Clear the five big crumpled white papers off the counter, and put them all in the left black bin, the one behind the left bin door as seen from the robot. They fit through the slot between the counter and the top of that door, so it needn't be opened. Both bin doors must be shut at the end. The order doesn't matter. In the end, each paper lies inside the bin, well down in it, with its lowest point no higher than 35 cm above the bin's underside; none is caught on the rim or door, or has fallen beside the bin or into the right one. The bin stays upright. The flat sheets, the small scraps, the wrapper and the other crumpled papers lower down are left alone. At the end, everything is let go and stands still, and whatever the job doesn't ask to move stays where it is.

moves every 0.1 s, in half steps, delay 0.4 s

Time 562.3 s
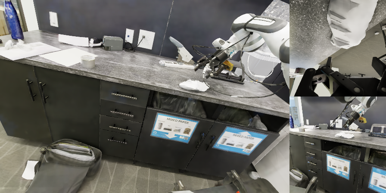C532 R592569437438574472545504411088e617514338

hold
R500500502495512493500
R497500506490524488500
R497500504487534483500
R499498496483540481500
R500496488479544480500
R501496484478546478500
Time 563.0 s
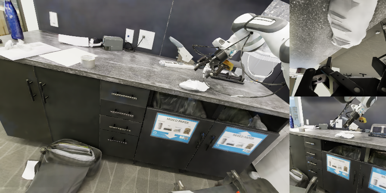C532 R591569438438574474541502409088e618513338

R503498482478546478500
R503502482478548478500
R507504485478548478500
R509506483480550476500
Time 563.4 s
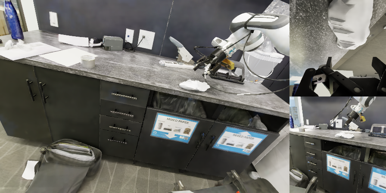C532 R590569441440577481520492402088e622505335

R509506485480550476500
R509504483482550476500
R511504484482552476500
R511502484484552477500
